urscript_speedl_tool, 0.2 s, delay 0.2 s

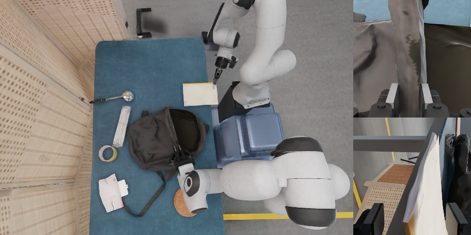R 232 1186 532, -32 26 -91, -9 -97 -24, 48. L 2 1067 114, -26 54 80, 96 5 28, 15. Camera 1195, 0 97 25, 100 0 0

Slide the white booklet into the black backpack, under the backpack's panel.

speedl(in_tool([0.000, 0.000, 0.000, 0.00, 0.00, 0.00]), a=5) # right
rq_move(111) # right
speedl(in_tool([0.009, -0.004, -0.008, 0.00, 0.00, 0.00]), a=5) # left
rq_move(255) # left
